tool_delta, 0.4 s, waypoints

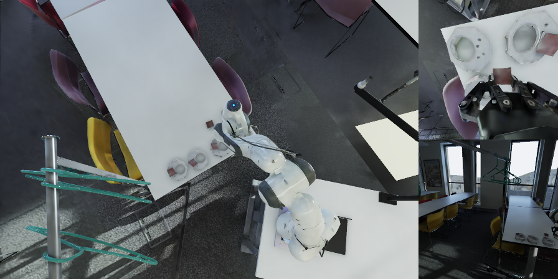R 109 1373 442, -1 100 0, -93 -1 -36, 43. Camera 1442, 0 97 26, 100 0 0

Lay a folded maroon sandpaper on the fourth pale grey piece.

R539463489501501400460
